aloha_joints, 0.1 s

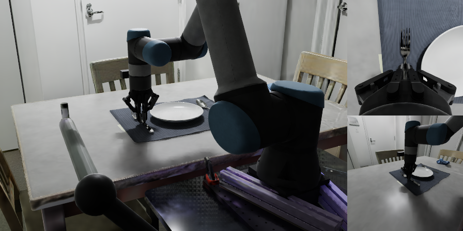R joints -176 -61 111 -140 -90 4, 546 169 30, 0 0 -100, -1 -100 0, 9. Camera -596 600 504, 84 -41 -36, -44 -90 0
[-3.077, -1.071, 1.939, -2.435, -1.572, 0.070, 0.11]

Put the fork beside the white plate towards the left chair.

[-3.077, -1.064, 1.938, -2.443, -1.573, 0.069, 0.00]
